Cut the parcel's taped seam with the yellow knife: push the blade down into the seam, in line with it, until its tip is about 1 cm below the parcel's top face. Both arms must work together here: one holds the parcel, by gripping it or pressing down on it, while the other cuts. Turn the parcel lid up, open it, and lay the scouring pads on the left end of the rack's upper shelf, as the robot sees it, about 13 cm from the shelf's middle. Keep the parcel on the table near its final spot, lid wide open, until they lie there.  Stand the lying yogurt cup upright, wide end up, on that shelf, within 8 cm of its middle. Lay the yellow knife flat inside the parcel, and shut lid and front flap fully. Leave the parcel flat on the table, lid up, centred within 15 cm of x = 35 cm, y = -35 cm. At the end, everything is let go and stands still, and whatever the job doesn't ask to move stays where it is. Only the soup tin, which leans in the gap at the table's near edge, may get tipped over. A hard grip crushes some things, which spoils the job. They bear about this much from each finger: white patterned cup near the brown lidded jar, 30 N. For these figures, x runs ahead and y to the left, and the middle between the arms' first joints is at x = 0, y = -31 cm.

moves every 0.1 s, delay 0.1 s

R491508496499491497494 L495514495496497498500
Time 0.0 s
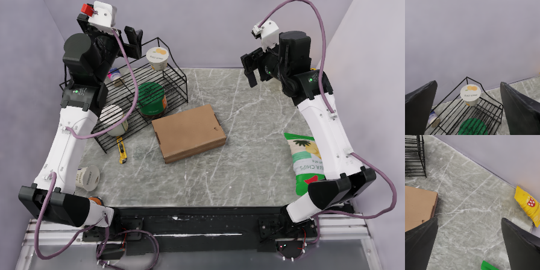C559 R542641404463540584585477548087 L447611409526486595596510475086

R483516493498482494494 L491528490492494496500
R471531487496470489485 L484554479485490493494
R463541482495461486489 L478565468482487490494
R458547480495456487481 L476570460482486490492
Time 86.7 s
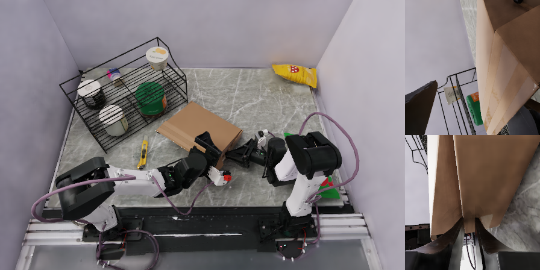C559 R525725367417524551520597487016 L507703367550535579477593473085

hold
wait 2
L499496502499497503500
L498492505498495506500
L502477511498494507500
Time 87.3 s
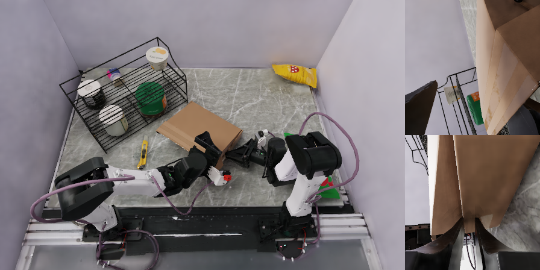C559 R525725367417524551520597487016 L507703367549537579475593472085

L505466516499494506500
L510458522499496504500
L514457527499498503500
L519465532499499503500
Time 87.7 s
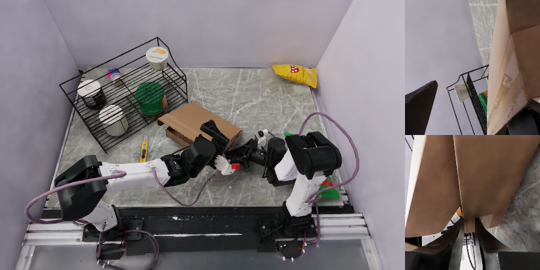C559 R525725367417524551520597487016 L511689373546537581476593472085

L525475536498500504500
L531492539496501506500
L533501541495502506500
L534505542495502506500
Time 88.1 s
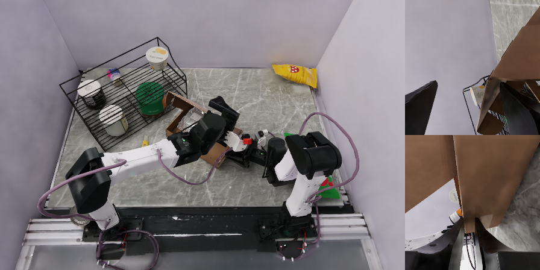C559 R525725367417524551520597487016 L518674386545534583479594473085

L535507542495502506500
L536512543495502506500
L537517543495502506500
L536525544495502506500
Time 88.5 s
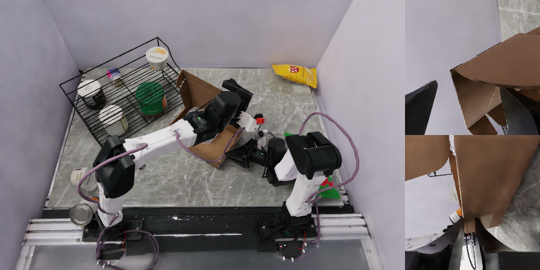C559 R525725367417524551520597487016 L528670400544535583478593472085

L536532543495502506500
L534539542494502506500
L533543540494502506500
L527540530495502505500
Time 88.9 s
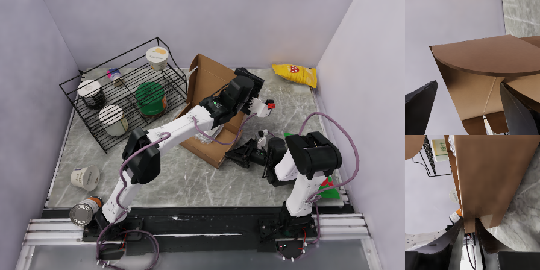C559 R525725367417524551520597487016 L538672414544536582478593471085

L521535521496501504500
L506522498494501505500
L495507481493501505500
L476495457488501508500
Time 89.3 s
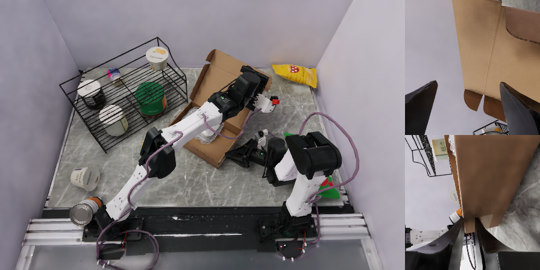C559 R525725367417524551520597487016 L544680422543540581475592468085

L461482437484501510500
L448484434478506507500
L445495436474511503500
R500501499 L442530447469514503500
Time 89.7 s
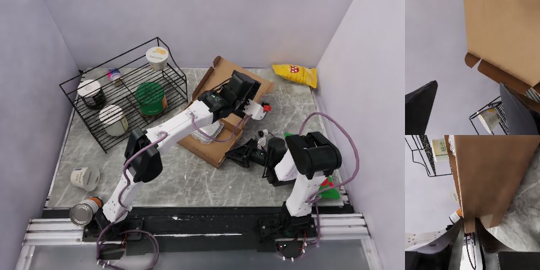C559 R525725367417524551520597487016 L533678412538553575466584458085

L440561459465514507500
L437581466463513510500
L437585464463514511500
L450568465471511509500
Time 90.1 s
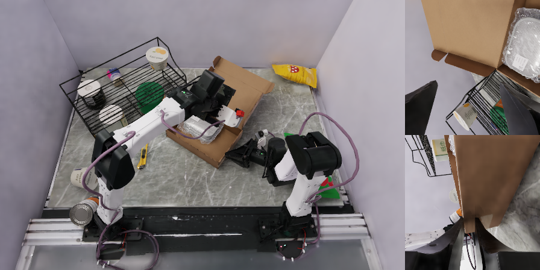C559 R525725367417524551520597487016 L514682400544571555460570442085

L463546470480508507500
L483523478489506503500
L494513482493505501500
L498510485494504501500
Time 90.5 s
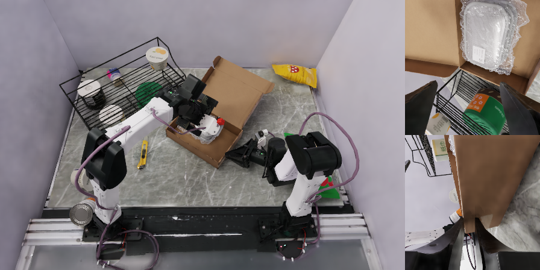C559 R525725367417524551520597487016 L499698394540584536451553430085

L498510486494503501500
L497511487495502501500
L497510488495502501500
L497510490496502501500
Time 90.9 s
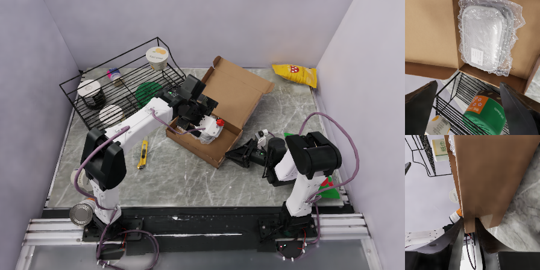C559 R525725367417524551520597487016 L499699392541585533450551430085

L498505493497501501500
L499503496
L499501498
hold
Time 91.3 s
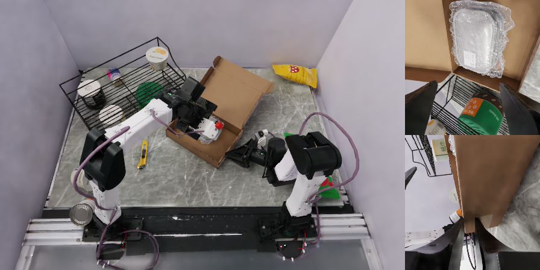C559 R525725367417524551520597487016 L498700390541586530449549429085

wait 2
R505499492495499499500 L501506505501501499500
R509497486492498499500 L502513510
R519488477489498499500 L501526517
R526479469489497500500 L502535525
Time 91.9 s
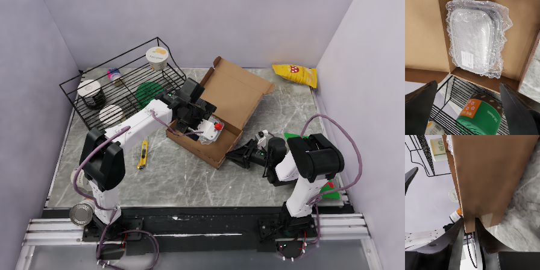C559 R526725366417528549522596482016 L498702390540587529448548429085

R530475474497498496500 L503545526
R527469485507498492500 L505554524500501500500
R525469494518498484500 L509552520
R526471500523498477500 L512546518502501499500
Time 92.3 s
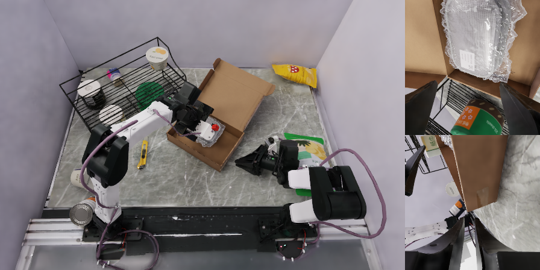C559 R535722357420538547528592474016 L496712394540587529449548429085

R532465508530499471494 L515536520507501495500
R538461514534500467494 L515531521512500492500
R542459514534499463495 L515527520511500493500
R543458512532498460500 L515523520509500494500
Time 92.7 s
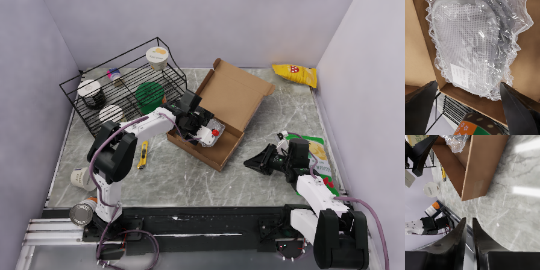C559 R542716355428546552548587490010 L498721397542585531449551430085

R543455513531497458500 L516516522508500495500
R544452515531497457500 L515517522507500496500
R546451515529496456500 L512521518504500498500
R547449515527496455500 L510525514
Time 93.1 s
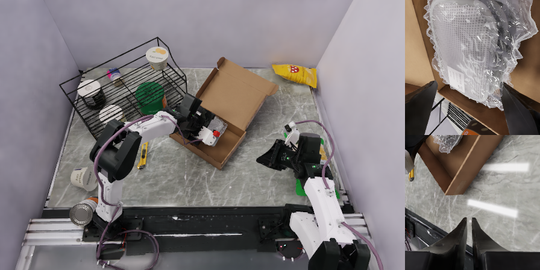C559 R554708355446558561579560513008 L501725401546580537452558434085

R547446515525495455500 L508527512
R546443516525495455500 L508526512
R534442519524497467492 L507520511
R522442521524498478492 L506515509
